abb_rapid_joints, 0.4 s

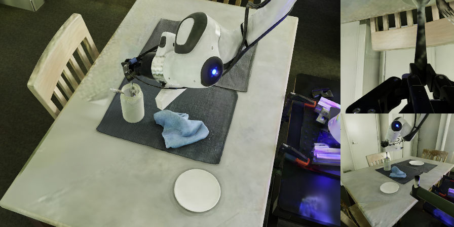R joints 16 20 2 -114 -103 144 126, 713 142 249, 80 -34 -49, 39 92 -1, 17. Camera 344 826 977, 20 -59 -78, -95 -33 0
MoveAbsJ [16.0,20.5,2.1,-114.5,-102.7,143.5,125.8], vmax, fine, tool0;
g_MoveTo 16.7;

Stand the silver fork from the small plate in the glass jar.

MoveAbsJ [17.4,29.0,2.2,-113.2,-110.0,140.2,136.6], vmax, fine, tool0;
g_MoveTo 0.1;
